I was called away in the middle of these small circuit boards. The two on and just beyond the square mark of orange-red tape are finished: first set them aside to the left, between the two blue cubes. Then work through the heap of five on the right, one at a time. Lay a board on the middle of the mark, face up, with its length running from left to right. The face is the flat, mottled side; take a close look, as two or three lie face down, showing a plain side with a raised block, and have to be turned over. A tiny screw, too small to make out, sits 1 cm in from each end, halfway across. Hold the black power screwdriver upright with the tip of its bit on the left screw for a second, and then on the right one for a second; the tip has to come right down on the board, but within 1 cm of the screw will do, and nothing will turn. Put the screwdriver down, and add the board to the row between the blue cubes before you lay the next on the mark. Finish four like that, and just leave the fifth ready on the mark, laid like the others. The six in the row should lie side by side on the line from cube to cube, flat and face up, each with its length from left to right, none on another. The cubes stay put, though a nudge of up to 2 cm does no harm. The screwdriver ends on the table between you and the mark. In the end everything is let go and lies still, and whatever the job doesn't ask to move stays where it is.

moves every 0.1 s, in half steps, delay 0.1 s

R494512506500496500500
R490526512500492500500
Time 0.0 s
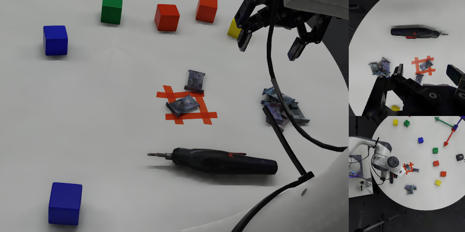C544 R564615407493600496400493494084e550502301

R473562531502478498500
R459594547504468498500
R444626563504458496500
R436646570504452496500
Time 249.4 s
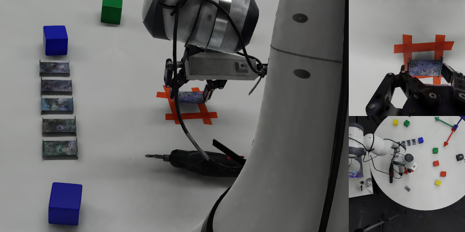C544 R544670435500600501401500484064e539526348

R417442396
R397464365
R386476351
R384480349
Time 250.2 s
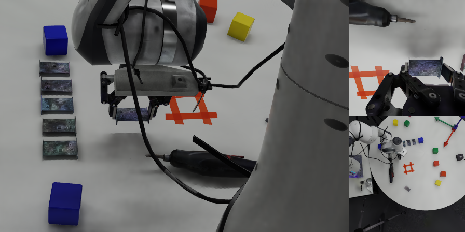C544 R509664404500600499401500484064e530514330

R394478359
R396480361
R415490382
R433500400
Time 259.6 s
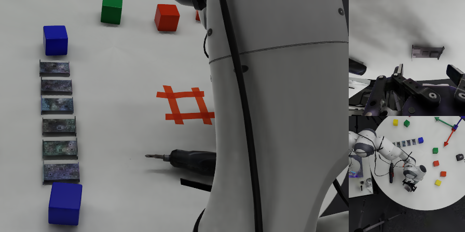C544 R599667429540583462564504577085e533545362

R506540518
R505528522
R505522524
R505520522
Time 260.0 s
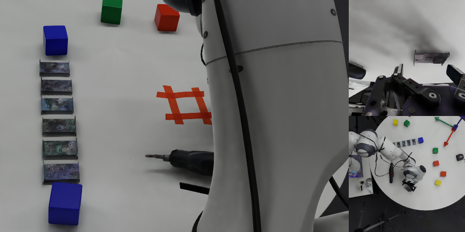C544 R599670428541582461564505577085e532547363

R505518522
R505520520
R506518516
R506514512502498500460
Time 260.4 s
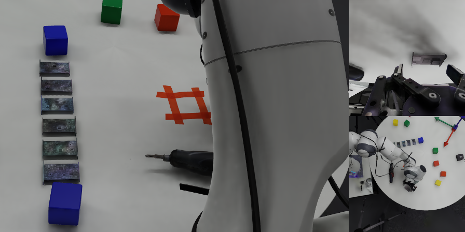C544 R599671430542583462563504578085e532548363

R506508506500500500460
R504502504500500500460
R500498502500500500460
R498496500500500500460
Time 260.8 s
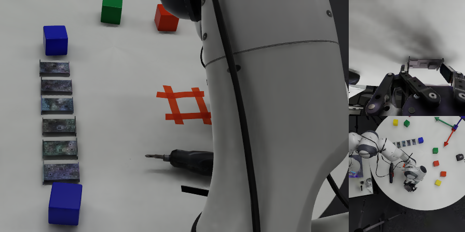C544 R600673431542583463563503578064e533550364

R498496498500500500460
R498496496500500500460
R498496496
R498496496
R498496496
R498496496
R498490496
R498484496
R498462496
R498444496
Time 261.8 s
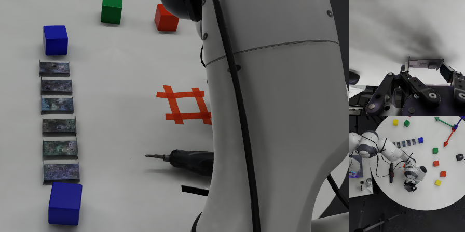C544 R600672432542583463563503578063e533550364

R496430492498498504490
R492424488496496506490
R468438485495484524490
R448454483497474540490
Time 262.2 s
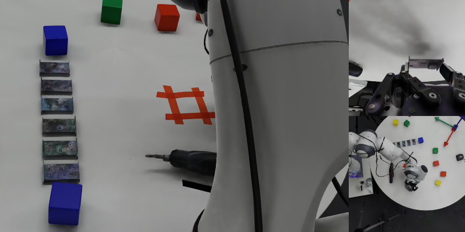C544 R599665433540585465562504578063e534545362

R416472480496462562490
R395484479498454580490
R386488481500448590490
R384488481502446594490
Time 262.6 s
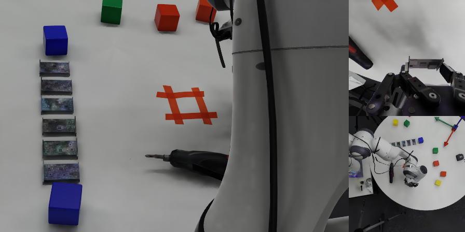C544 R587662433520593468542521588063e539538358

R384488481502446594490
R382488481500446594490
R382490485500444592490
R384492493502444592490
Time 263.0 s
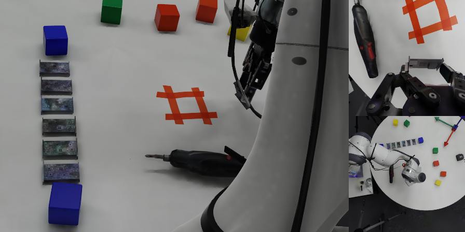C544 R567660431477592468498532595063e551534356

R386498499502444592490
R390506505500444592490
R398516507500446588490
R404524511500450584490
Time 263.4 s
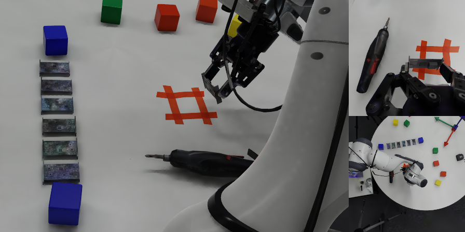C544 R551656429451577460462523590063e558539358

R428538514498462566490
R448546515499472550490
R474552513499484530490
R488552512498492516490
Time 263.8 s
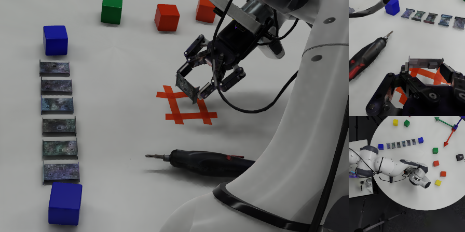C544 R540659429438559449441506580063e563554365

R498540508498496508490
R500530506
R500520504
R498514502
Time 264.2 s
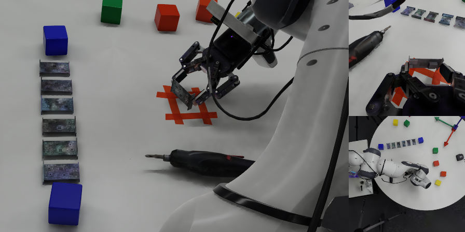C544 R539664431436557448438503579063e564561367

R498512500
R498512498
R498512498
R498512496
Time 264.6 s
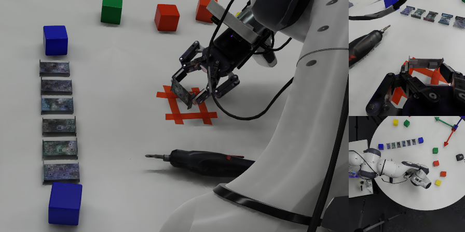C544 R539664431436557448438503579063e564562367

R498512498
R500510500
R500506500
hold
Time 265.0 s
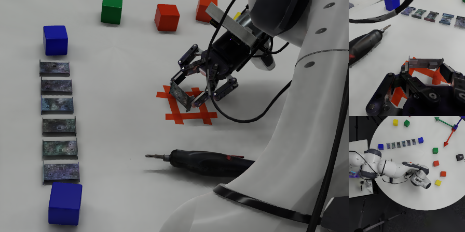C544 R539666431436555447438503578063e565564368

hold
R502496500
R502496500
hold
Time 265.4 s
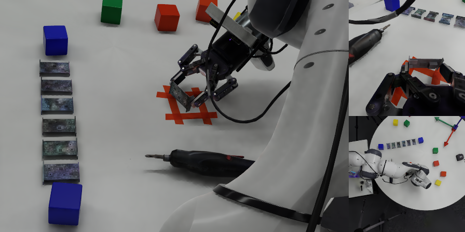C544 R539666431436555447438503578063e565564368

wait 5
R498500498
R498502498
R498510500
R498516500
R498522502498500500490
R498528504
R500528506
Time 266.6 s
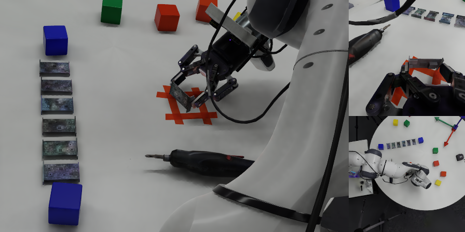C544 R539666431436555447438504579063e564565368

R500524508
R500518508
R500514508
R500510508500498500521
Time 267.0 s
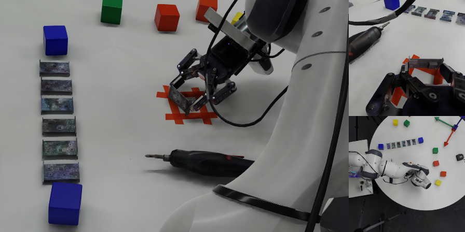C544 R539669431436555447438504579063e565567369

R500510506500498500521
R500510506500498500521
R500508502500500498516
R502506502500500498507
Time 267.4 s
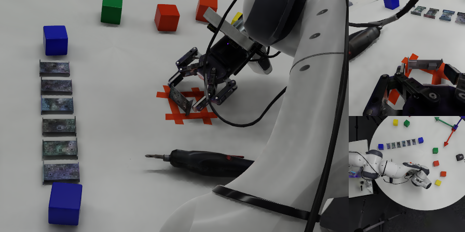C544 R538670431436555446438504578085e564568369

hold
hold
hold
hold
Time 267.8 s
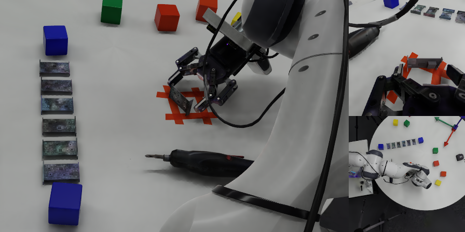C544 R539670432436555446438504578084e564568369

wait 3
R500486496
R500470496
R500434494
R500398492
R500392490504500494500
R500400486510500488500
R499434478521500473500
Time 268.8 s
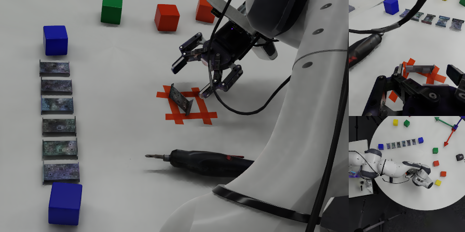C544 R539657434437557447438504578084e563560367

R499468476531498459500
R497488468539498447500
R495494460546496441500
R497494454548498437500
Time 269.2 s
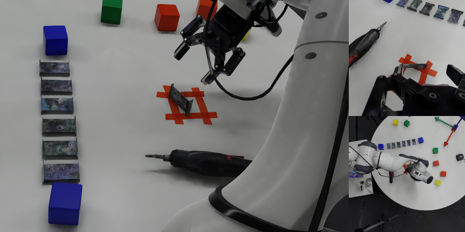C544 R539655437450576458439503579084e557545362

R499490448550498437500
R503490444550498437500
R505490444550496439500
R505492444550496439500
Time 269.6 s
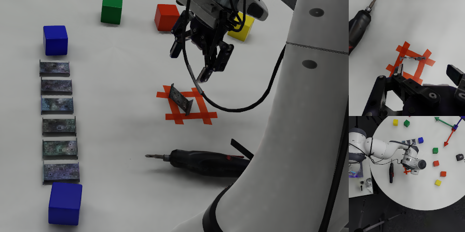C544 R539656438480596480439504579084e545528351

R503494448552496441500
R501494452552496441500
R497494454549496443500
R491496458549496445500
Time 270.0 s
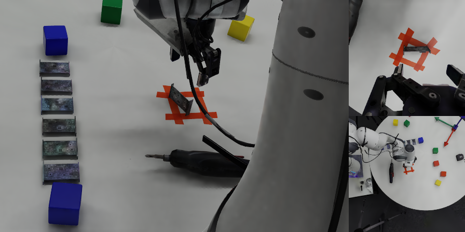C544 R541656437516599507440504580084e534520340

R489498462549494447500
R487502464545494451500
R489508472533494467500
R491516478533494463500
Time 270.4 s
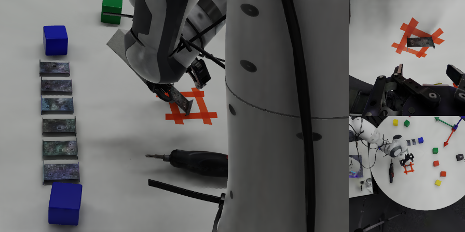C544 R541653434543585531440502580084e519519333

R496522482531496465500
R500528484531496463500
R500542482519496472500
R506552482511496480500
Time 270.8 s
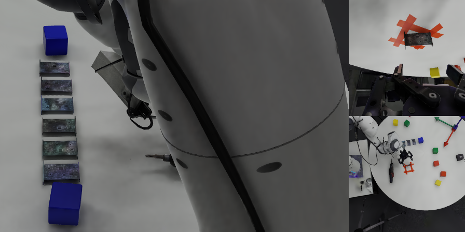C544 R539653434558567546439498579084e501526328

R512550486502496488500
R514544488498496494500
R512534488494496500500
R508528486494496502500
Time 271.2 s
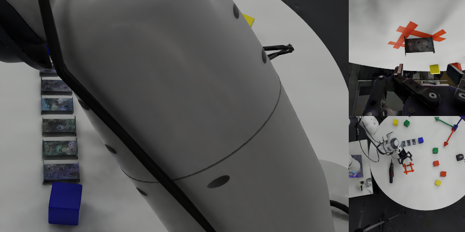C544 R539657434562561549439498580084e492533327

R504524482492496502500
R505524480492496504500
R505524478492496504500
R505524478492496504500
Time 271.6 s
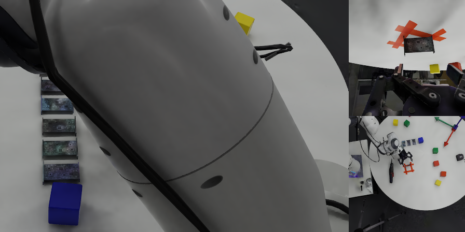C544 R539657435562561549439498579084e491534327

R507524478492498502500
R507518480494500502500
R504512486
R500508492
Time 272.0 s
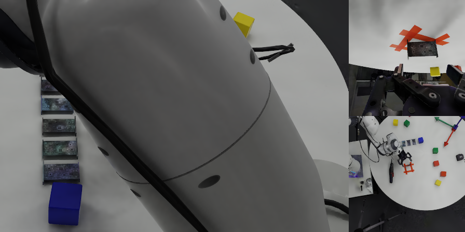C544 R540659433561562549438500579084e491535328

R498504496
R496502500
hold
R496498502
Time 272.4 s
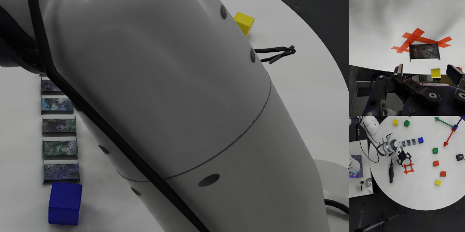C544 R541660432561563548438500579084e491535328

R498496502
R498496502
R498496502
R498496502
R498496502
R500496502
hold
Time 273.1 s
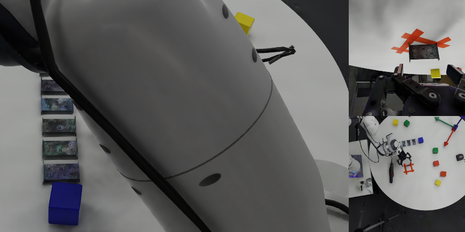C544 R540660432561563548438500579084e491534328

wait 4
R500504500
R502508500498500500500
R502522504496500502500
R504534506496500504500
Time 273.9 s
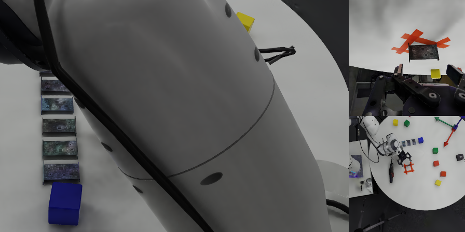C544 R540661432561564548438500579084e492534328

R506542508496500506500
R506550510494498508500
R506546510496498506500
R506540510
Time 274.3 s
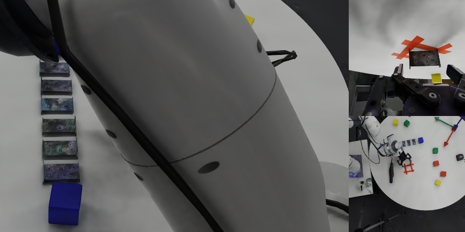C544 R541665432558567546439500579084e493535332

R502530510
R500524508
R498520506
R500518506
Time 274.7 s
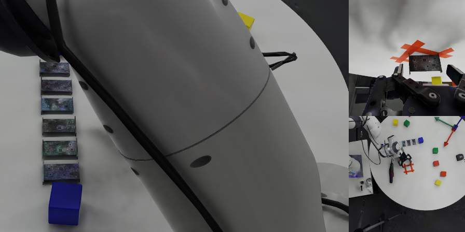C544 R541667433558568545438500579084e493537333

R502516504500500502460
R502516504500500502460
R502514504500500500460
R504510504500500500460
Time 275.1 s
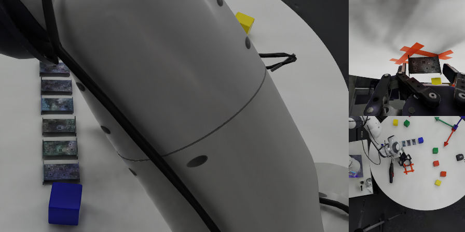C544 R541668433558568545438500579069e493538334

R502504504500500500460
R502502500500500500460
R502502500500500500460
R500502500
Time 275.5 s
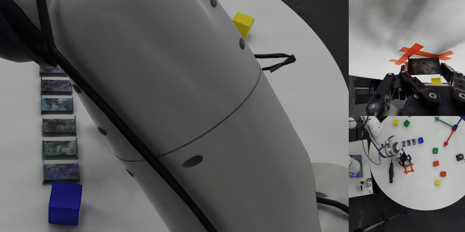C544 R541669433558568545438500579064e492538334

R500502500
R500502500
R500502498
R500486498
R500470498
R502448496494496502490
R500426494490494504490
R498432492474484513490
R500448482457478521490
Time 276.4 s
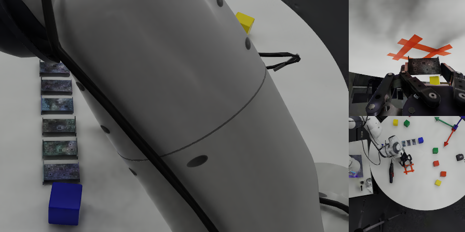C544 R541665435557569546436503576064e495536334

R507468474443474527490
R505470474451478525490
R503468476451476525490
R495466476462478517490
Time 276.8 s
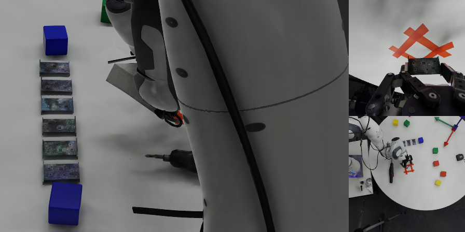C544 R543664436544583533427512567064e513527339

R491472476456476517490
R489474478462478513490
R490476482452472517490
R496476484439464520490
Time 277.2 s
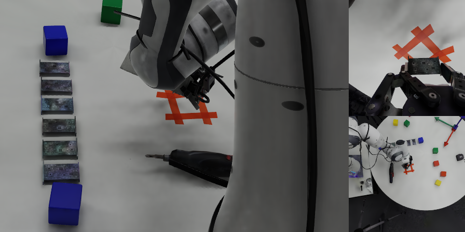C544 R543664434533592520418517555064e527522342

R498476486429458526490
R500476490425454530490
R500478496423452532490
R498488500423452530490
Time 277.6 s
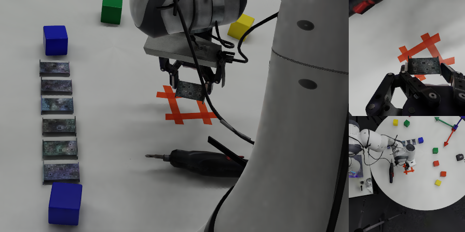C544 R545662432519598492407520532064e537524346

R494498504421454530490
R492504508423456530490
R492506512425456530490
R494514514439464524490
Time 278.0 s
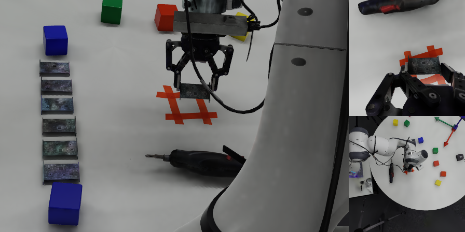C544 R546662430509590458401511502064e543536357

R496518516452472517490
R496522516468484509490
R494522514480492503490
R496508510490496500490
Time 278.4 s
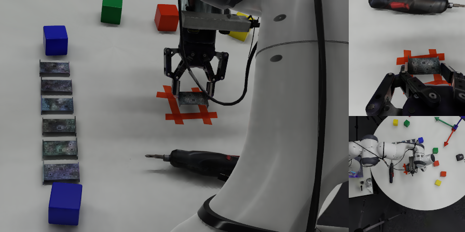C544 R546670431508579439401500487064e544555367

R496494506494498498490
R496478502494498498490
R496472502
R496472500
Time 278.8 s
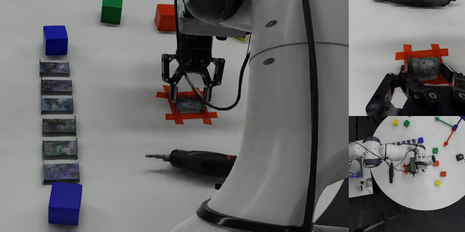C544 R546672432508579439401499486064e544560369

R496472498494500496490
R496472498
R496472498
R498474498
